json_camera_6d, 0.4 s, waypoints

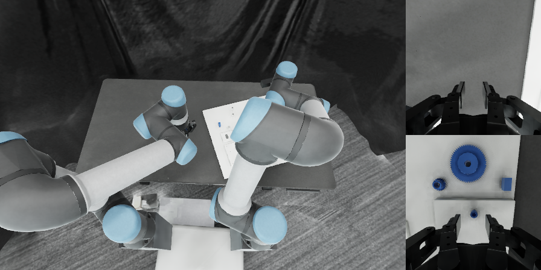R 325 -116 1149, 1 47 88, 96 -24 11, 37. L -91 1 1022, 2 45 89, 96 -25 11, 27. Camera 1046, -2 -46 -89
{"right": {"position": [0.325, -0.116, 1.149], "rotation": [-0.264, -0.852, 0.453, 0.964, -0.239, 0.114], "gripper": 0.037}, "left": {"position": [-0.091, 0.001, 1.022], "rotation": [-0.270, -0.857, 0.440, 0.963, -0.248, 0.107], "gripper": 0.027}}

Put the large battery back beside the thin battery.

{"right": {"position": [0.297, 0.002, 1.084], "rotation": [-0.264, -0.853, 0.449, 0.964, -0.241, 0.110], "gripper": 0.037}, "left": {"position": [-0.091, 0.001, 1.022], "rotation": [-0.270, -0.857, 0.440, 0.963, -0.248, 0.107], "gripper": 0.027}}
